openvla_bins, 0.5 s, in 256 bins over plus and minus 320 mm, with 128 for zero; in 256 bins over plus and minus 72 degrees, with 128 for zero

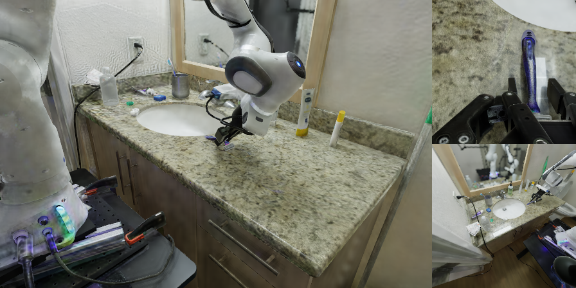R 22 -13 850, -47 48 74, 72 -28 64, 39. Camera 388, 2 -89 -45

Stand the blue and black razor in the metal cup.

128 128 128 128 128 129 115
